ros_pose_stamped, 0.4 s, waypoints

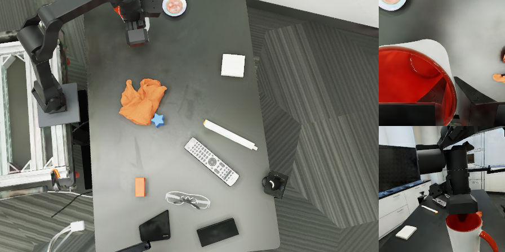R 322 171 171, 0 8 -100, 2 -100 -8, 6. Camera 409 -340 1125, 3 17 -98, 99 -15 0
pose: {position: {x: 0.3223, y: 0.1711, z: 0.1706}, orientation: {x: -0.999, y: -0.011, z: -0.001, w: 0.042}}
gripper: {position: 0.0055}

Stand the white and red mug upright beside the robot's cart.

pose: {position: {x: 0.2852, y: 0.2592, z: 0.1420}, orientation: {x: -0.974, y: -0.221, z: 0.002, w: 0.045}}
gripper: {position: 0.0000}
